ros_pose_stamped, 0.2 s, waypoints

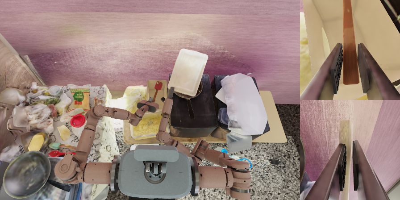R 553 -109 471, 94 -23 24, -23 9 97, 7. L 610 18 176, 65 -26 -72, -29 -95 8, 19. Camera -94 19 1506, 48 2 -88, 3 -100 0
right_pose: {position: {x: 0.5527, y: -0.1094, z: 0.4707}, orientation: {x: 0.478, y: 0.389, z: 0.476, w: 0.628}}
right_gripper: {position: 0.0066}
left_pose: {position: {x: 0.6097, y: 0.0182, z: 0.1763}, orientation: {x: 0.918, y: -0.124, z: 0.365, w: 0.092}}
left_gripper: {position: 0.0187}

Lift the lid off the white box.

right_pose: {position: {x: 0.5533, y: -0.1112, z: 0.4718}, orientation: {x: 0.478, y: 0.388, z: 0.475, w: 0.629}}
right_gripper: {position: 0.0000}
left_pose: {position: {x: 0.6130, y: 0.0183, z: 0.1629}, orientation: {x: 0.926, y: -0.131, z: 0.343, w: 0.084}}
left_gripper: {position: 0.0000}
